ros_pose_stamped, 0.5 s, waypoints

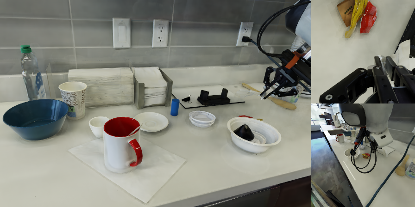R 483 -290 101, 47 8 -88, 87 9 48, 11. Camera 213 495 401, 66 -60 -45, -64 -76 6
pose: {position: {x: 0.4829, y: -0.2898, z: 0.1015}, orientation: {x: 0.647, y: 0.721, z: 0.193, w: 0.155}}
gripper: {position: 0.0108}

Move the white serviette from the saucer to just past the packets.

pose: {position: {x: 0.4004, y: -0.3076, z: 0.0313}, orientation: {x: 0.652, y: 0.718, z: 0.180, w: 0.165}}
gripper: {position: 0.0000}
